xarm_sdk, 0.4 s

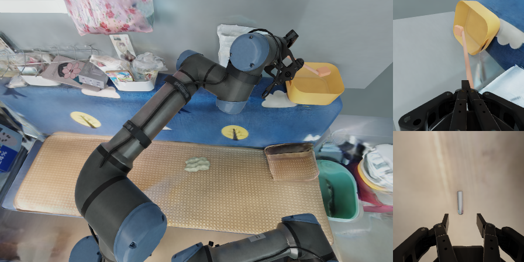R 6 -18 106, 0 1 -100, -98 18 0, 52. L 648 -220 1065, 69 -51 -52, -19 57 -80, 1. Camera 79 -2 1510, 48 8 -87, 9 -99 -5
right.set_servo_cartesian([6.5, -17.7, 105.8, -179.8, 0.3, -100.3])
right.set_gripper_position(504)
left.set_servo_cartesian([648.0, -219.5, 1064.6, -122.9, 17.2, -137.3])
left.set_gripper_position(7)

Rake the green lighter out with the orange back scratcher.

right.set_servo_cartesian([6.5, -17.6, 105.9, -179.9, 0.3, -100.3])
right.set_gripper_position(502)
left.set_servo_cartesian([606.9, -82.0, 1097.2, -129.8, 15.5, -130.7])
left.set_gripper_position(1)
